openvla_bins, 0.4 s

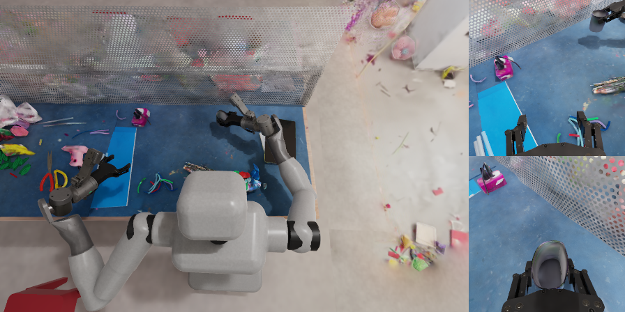R -57 -186 1221, -74 -23 64, 58 -69 43, 47. L -454 22 996, 36 -49 79, 89 43 -14, 72. Camera 1192, 1 -35 -94

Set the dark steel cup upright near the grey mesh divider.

99 113 142 129 127 124 143 128 128 128 128 128 128 255
